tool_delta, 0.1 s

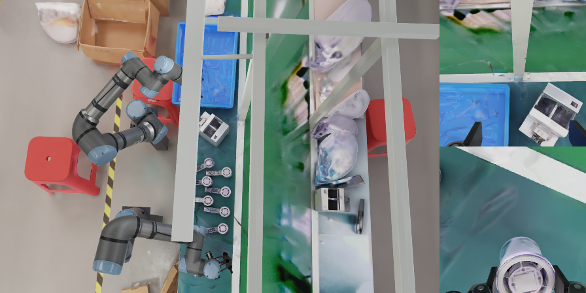R -37 2026 -207, -1 100 0, 36 0 -93, 59. L -88 1683 653, 50 87 -2, -5 0 -100, 88. Camera 2127, 0 98 21, 100 0 0

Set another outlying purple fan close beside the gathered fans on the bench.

R500500473500500500460 L500500500500500500501
